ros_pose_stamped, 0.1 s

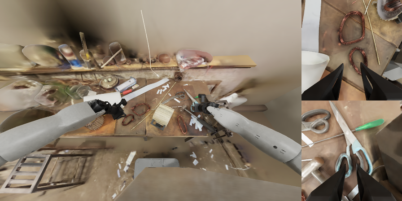R 532 -311 28, 50 -4 -86, -5 -100 1, 27. L 461 270 74, 22 -43 -88, -84 -54 6, 44. Base. Camera 160 62 726, 54 1 -84, 0 -100 -1
right_pose: {position: {x: 0.5321, y: -0.3114, z: 0.0283}, orientation: {x: 0.965, y: -0.024, z: 0.260, w: 0.012}}
right_gripper: {position: 0.0269}
left_pose: {position: {x: 0.4606, y: 0.2695, z: 0.0742}, orientation: {x: 0.855, y: -0.456, z: 0.203, w: 0.142}}
left_gripper: {position: 0.0443}
base: {forward: 0.0000, left: 0.0000, turn_left: 0.000}

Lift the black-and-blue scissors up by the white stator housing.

right_pose: {position: {x: 0.5325, y: -0.3108, z: 0.0251}, orientation: {x: 0.965, y: -0.024, z: 0.259, w: 0.012}}
right_gripper: {position: 0.0263}
left_pose: {position: {x: 0.4605, y: 0.2694, z: 0.0740}, orientation: {x: 0.855, y: -0.456, z: 0.203, w: 0.143}}
left_gripper: {position: 0.0451}
